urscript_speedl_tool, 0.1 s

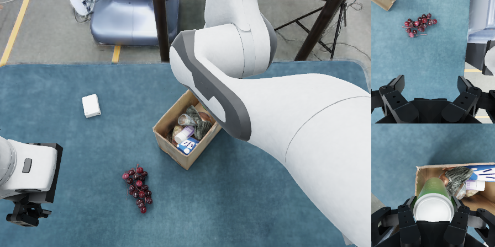R 79 646 392, 0 100 0, -67 0 -74, 54. L -281 566 94, 2 100 -1, 1 -1 -100, 85. Camera 885, 0 92 39, 100 0 0

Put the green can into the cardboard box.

speedl(in_tool([0.000, 0.000, 0.000, 0.00, 0.00, 0.00]), a=5) # right
rq_move(213) # right
speedl(in_tool([0.000, 0.000, 0.000, 0.00, 0.00, 0.00]), a=5) # left
rq_move(0) # left
